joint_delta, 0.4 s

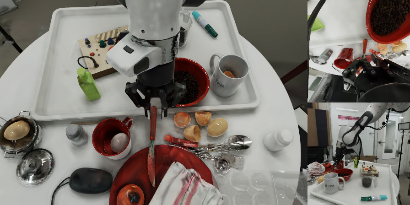R joints -13 64 12 -77 -22 158 11, 795 -28 91, 32 2 -95, 4 100 3, 29. Camera 994 -33 546, -45 0 -89, 1 100 0

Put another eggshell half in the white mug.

R533505515569519347489499
